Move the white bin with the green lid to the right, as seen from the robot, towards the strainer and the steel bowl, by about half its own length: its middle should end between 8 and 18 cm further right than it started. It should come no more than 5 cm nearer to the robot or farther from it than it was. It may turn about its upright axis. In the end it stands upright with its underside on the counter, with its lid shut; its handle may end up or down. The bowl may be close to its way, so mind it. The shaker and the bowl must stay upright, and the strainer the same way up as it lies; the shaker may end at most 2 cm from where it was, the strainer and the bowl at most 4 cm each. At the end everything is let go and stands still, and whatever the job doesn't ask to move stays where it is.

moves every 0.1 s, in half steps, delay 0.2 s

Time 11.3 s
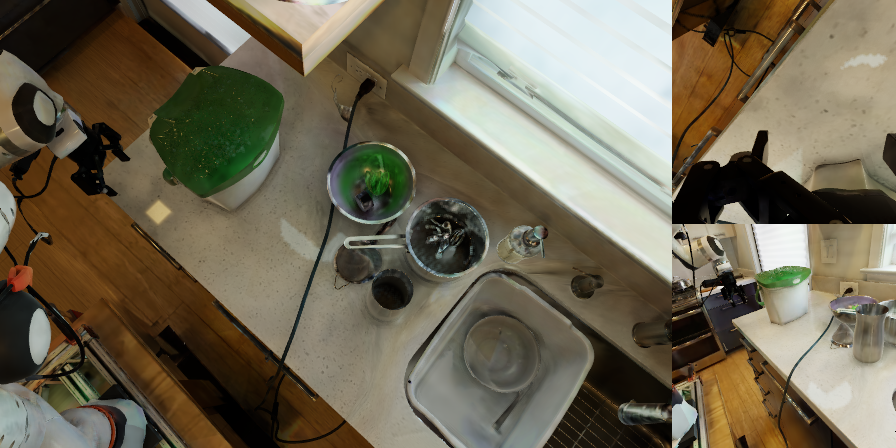C573 R383761358532592478512519597083e385655262

R527504595504524481500
R520504574502518487500
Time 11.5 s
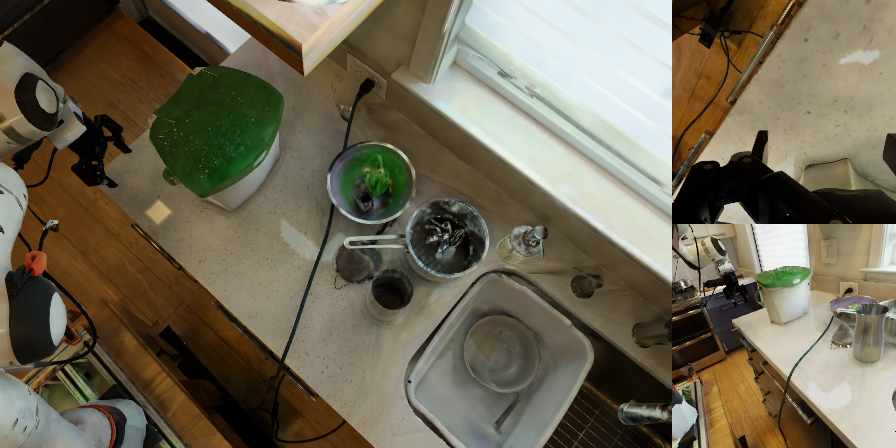C573 R383762363533592478517517597083e387659267

R526506573502520487500
R536504576503522482500
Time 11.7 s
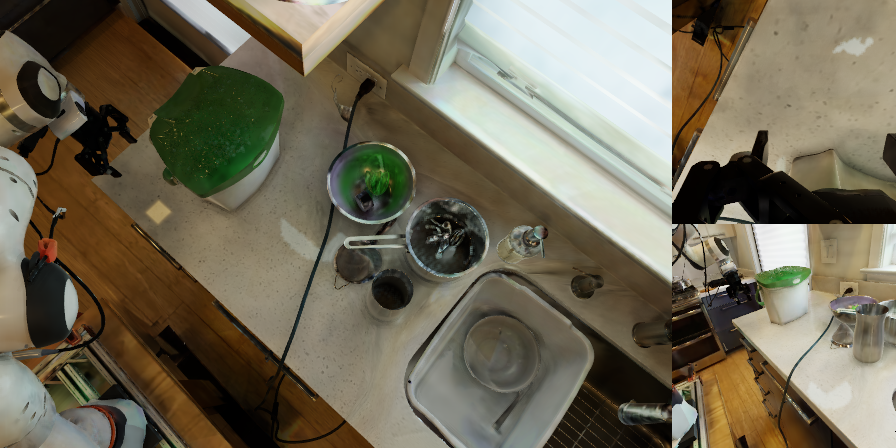C573 R385762369536591478521514597083e388662272

R546502586505524479500
R535502568503518482500
